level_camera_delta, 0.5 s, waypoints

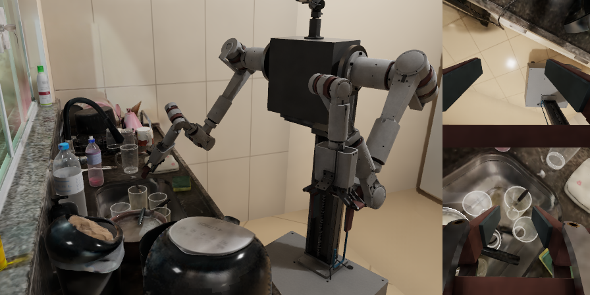R -299 629 1425, -47 78 41, 49 -15 86, 45. L 256 472 775, 3 100 -1, -68 3 74, 78. Base. Head -34 49. Camera 730, 0 34 94, 100 0 0

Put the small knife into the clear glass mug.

R474534497505553522484 L500500500 B500500500 E501500
